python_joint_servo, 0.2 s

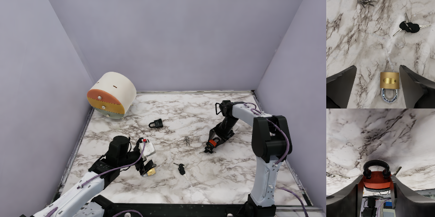R joints 5 120 87 -62 -12 54, 340 -209 32, -12 21 -97, -76 -64 -4, 43. L joints -26 52 25 -6 33 27, 218 119 116, 41 -79 -46, -91 -41 -12, 74. Camera -106 35 824, 66 3 -75, 1 -100 -3
right.servo_j([0.085, 2.092, 1.520, -1.088, -0.215, 0.944])
right.gripper.move(0.043)
left.servo_j([-0.452, 0.915, 0.443, -0.099, 0.569, 0.465])
left.gripper.move(0.074)

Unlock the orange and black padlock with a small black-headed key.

right.servo_j([0.068, 2.141, 1.516, -1.050, -0.187, 0.930])
right.gripper.move(0.000)
left.servo_j([-0.374, 0.881, 0.355, -0.143, 0.688, 0.514])
